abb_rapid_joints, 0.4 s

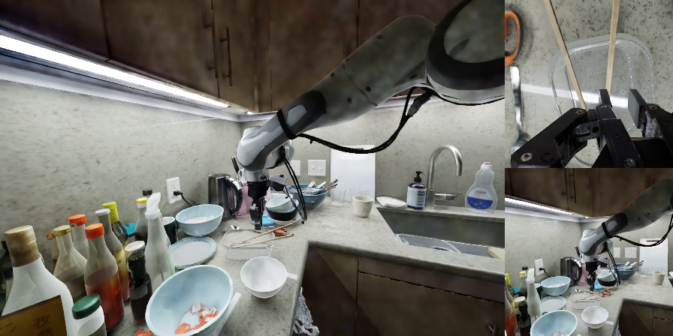R joints 0 40 4 -80 -3 121 -32, 726 44 272, 0 0 -100, -62 79 0, 24. Camera 261 405 571, 79 -59 -15, -60 -80 -5
MoveAbsJ [0.1,40.3,4.3,-80.5,-2.7,121.0,-32.3], vmax, fine, tool0;
g_MoveTo 24.3;

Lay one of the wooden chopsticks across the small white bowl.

MoveAbsJ [0.3,42.9,4.2,-79.8,-2.6,123.1,-32.8], vmax, fine, tool0;
g_MoveTo 24.1;
